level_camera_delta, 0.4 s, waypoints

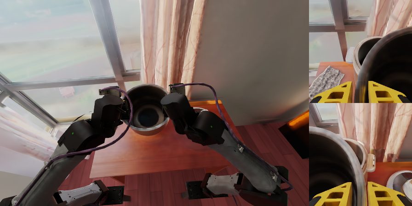R 68 409 347, -9 41 91, 100 2 8, 13. L -158 412 340, -2 40 91, 100 -4 4, 13. Camera 835, -1 77 63, 100 2 0

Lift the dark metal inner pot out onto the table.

R504537434496504495487 L504534428494500506487
